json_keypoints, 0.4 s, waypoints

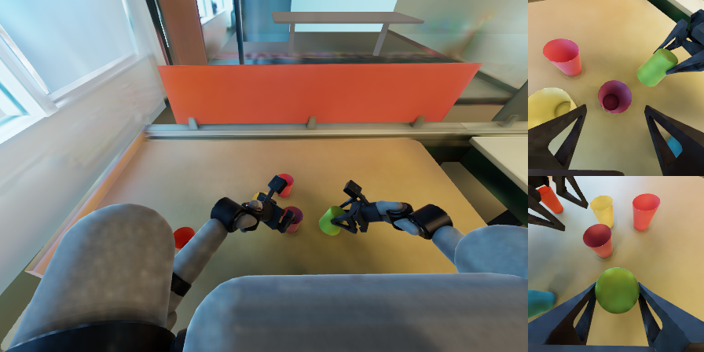R 430 -187 115, 33 66 -67, 83 -54 -12, 60. L 436 -7 131, 41 -64 -65, -73 -66 20, 88. Base. Camera 64 61 683, 70 -1 -72, -1 -100 0
{"right": {"points": [390.1, -266.7, 195.9, 396.8, -165.7, 120.0, 463.7, -209.0, 110.7]}, "left": {"points": [387.3, 69.8, 209.0, 397.0, -43.0, 141.8, 475.7, 28.4, 120.6]}, "base": [0.0, 0.0, 0.000]}

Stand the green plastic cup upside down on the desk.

{"right": {"points": [386.8, -260.1, 185.7, 394.8, -167.4, 101.1, 458.9, -206.1, 98.0]}, "left": {"points": [381.1, 57.2, 210.4, 389.9, -49.1, 132.7, 472.0, 22.5, 121.3]}}
